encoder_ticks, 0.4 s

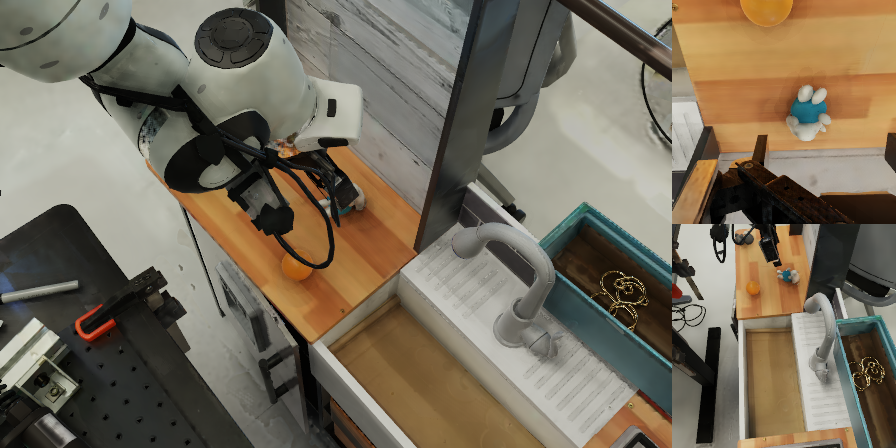R joints 30 49 -10 -114 25 178 -2, 612 172 219, 28 0 -96, -3 100 0, 86. Camera 306 -251 1033, 30 38 -87, 79 -61 0
2386,2611,1940,747,2328,4073,2025,86

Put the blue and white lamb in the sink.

2398,2627,1928,772,2331,4059,2037,85
